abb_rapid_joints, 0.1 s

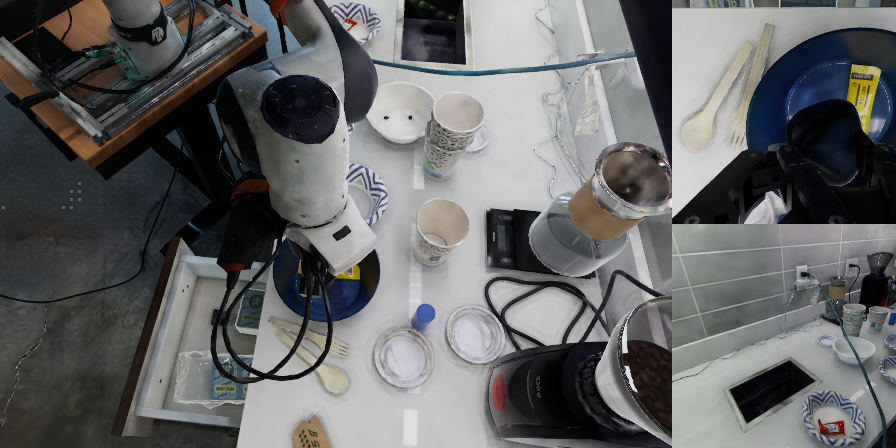R joints -4 44 -16 -69 9 117 -53, 746 -198 98, 6 -7 -100, -59 81 -9, 41. Camera 924 -353 723, -31 34 -89, 75 66 0
MoveAbsJ [-3.6,44.4,-15.8,-69.3,8.5,117.2,-52.9], vmax, fine, tool0;
g_MoveTo 41.2;

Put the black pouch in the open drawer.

MoveAbsJ [-6.4,33.7,-17.1,-82.6,8.1,118.6,-58.9], vmax, fine, tool0;
g_MoveTo 20.3;
